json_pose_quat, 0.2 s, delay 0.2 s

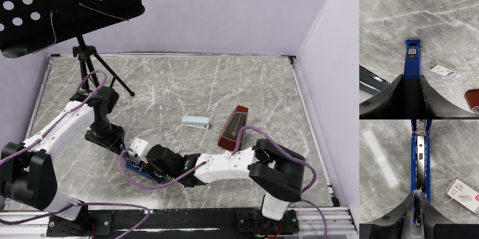R 168 90 52, 37 66 -65, 89 -45 4, 11. L 226 191 110, 1 0 -100, 89 -45 1, 25. Camera -183 8 952, 53 -3 -85, -2 -100 2
{"right": {"position": [0.168, 0.090, 0.052], "rotation": [0.202, -0.769, -0.483, -0.367], "gripper": 0.011}, "left": {"position": [0.226, 0.191, 0.110], "rotation": [0.004, 0.852, 0.523, 0.004], "gripper": 0.025}}

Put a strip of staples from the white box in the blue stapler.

{"right": {"position": [0.176, 0.093, 0.070], "rotation": [0.250, -0.746, -0.459, -0.414], "gripper": 0.006}, "left": {"rotation": [0.004, 0.852, 0.523, 0.003], "gripper": 0.022}}
